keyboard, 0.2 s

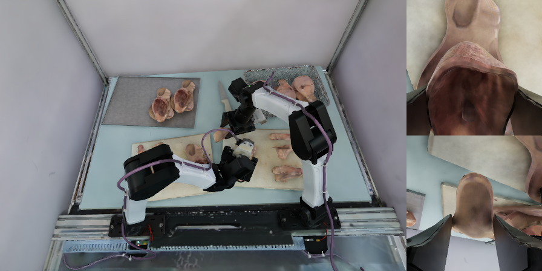R 42 844 541, -26 96 3, 33 12 -94, 49. L 89 903 424, 37 56 74, 89 2 -46, 76. Camera 931, -5 85 53, 100 6 0

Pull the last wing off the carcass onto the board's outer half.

R> d19 r2 e1 l1 x20 L> x22
